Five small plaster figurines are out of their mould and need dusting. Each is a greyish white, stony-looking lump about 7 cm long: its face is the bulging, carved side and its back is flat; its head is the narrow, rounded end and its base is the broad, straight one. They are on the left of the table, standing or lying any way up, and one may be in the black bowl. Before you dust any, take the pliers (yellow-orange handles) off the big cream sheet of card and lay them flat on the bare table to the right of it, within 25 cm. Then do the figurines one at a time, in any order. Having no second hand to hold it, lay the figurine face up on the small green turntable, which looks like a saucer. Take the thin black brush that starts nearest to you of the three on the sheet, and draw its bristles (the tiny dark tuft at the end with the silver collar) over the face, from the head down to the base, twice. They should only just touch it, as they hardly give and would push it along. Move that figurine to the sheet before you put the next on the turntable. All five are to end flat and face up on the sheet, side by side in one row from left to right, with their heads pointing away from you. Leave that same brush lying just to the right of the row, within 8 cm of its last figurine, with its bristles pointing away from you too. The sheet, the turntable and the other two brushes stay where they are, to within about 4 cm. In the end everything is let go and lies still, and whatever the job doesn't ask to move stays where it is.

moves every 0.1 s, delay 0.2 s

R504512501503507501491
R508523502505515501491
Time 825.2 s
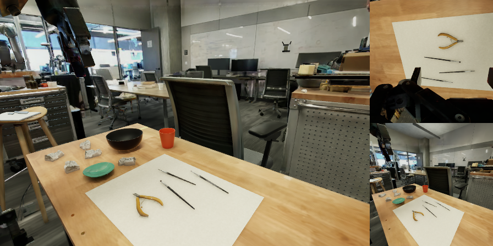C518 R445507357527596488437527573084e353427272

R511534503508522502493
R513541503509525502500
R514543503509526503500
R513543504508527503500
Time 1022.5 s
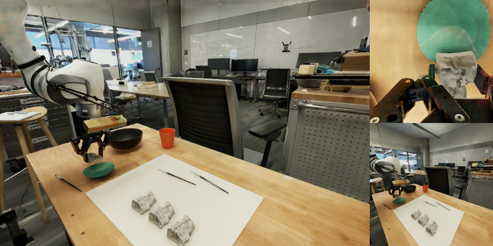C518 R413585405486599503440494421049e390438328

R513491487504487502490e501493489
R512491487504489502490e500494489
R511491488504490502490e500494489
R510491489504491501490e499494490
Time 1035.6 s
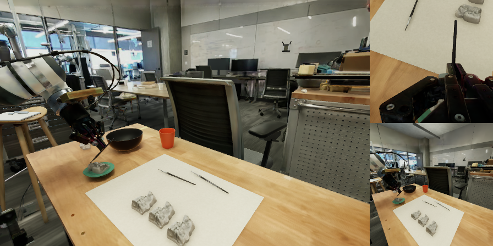C518 R431568392563574476463501407004e380434325

R502498497
R501498497
R501499497
R500499498
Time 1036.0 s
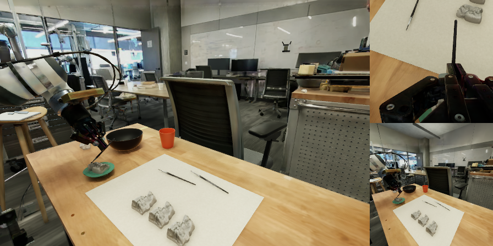C518 R431568393564573475463500407004e380435326

hold
hold
hold
hold
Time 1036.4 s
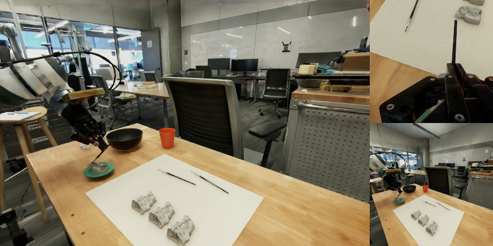C518 R432568392564573475463500407004e381435326

R500499499
R502499499
R504498498
R506497497500500499497
R508498496500501499497
R510498495500502500497
R511498495501503500497
R511499495501503500497
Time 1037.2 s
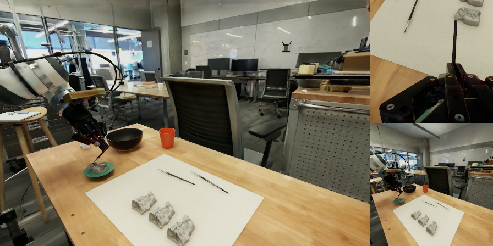C518 R433568391563573473462500408004e381435326

R510499495501503501497
R508500496501503501497
R507500496502503501497
R506500497502503501497
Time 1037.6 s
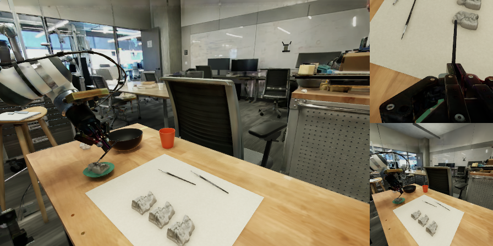C518 R436568389563573472459500409004e382435325

R506500497502503501497
R506501497502503502497
R506501497502504502497
R507501497503504502497
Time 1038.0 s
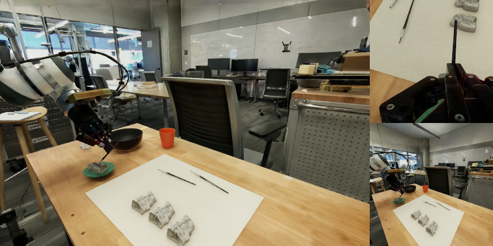C518 R438568388562573470457500410004e383435325

R507501497503504502497
R508501496503504502497
R508502496503504502497
R509502496503503502497
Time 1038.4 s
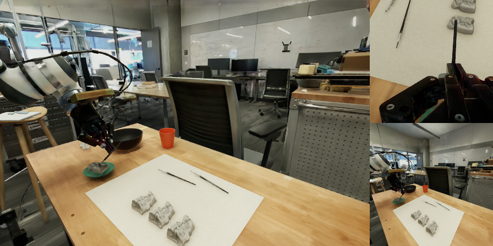C518 R440568386560573468453500412004e383435325

R509500498502501500497
R508499500502500499497
R505489502
R504479502
